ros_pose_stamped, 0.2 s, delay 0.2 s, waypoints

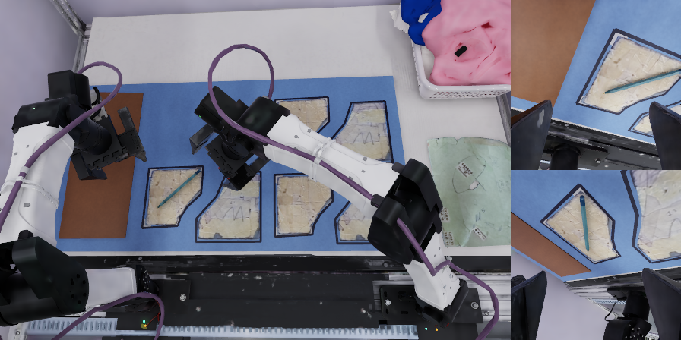R 268 151 126, 16 36 -92, -66 -66 -37, 88. L 269 351 130, 20 6 -98, 44 -90 3, 88. Camera 4 6 849, 33 7 -94, 3 -100 -7
right_pose: {position: {x: 0.2679, y: 0.1509, z: 0.1261}, orientation: {x: -0.910, y: 0.363, z: -0.009, w: 0.199}}
right_gripper: {position: 0.0879}
left_pose: {position: {x: 0.2691, y: 0.3511, z: 0.1301}, orientation: {x: -0.969, y: -0.224, z: -0.106, w: 0.008}}
left_gripper: {position: 0.0883}

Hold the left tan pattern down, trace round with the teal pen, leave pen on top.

finished: true
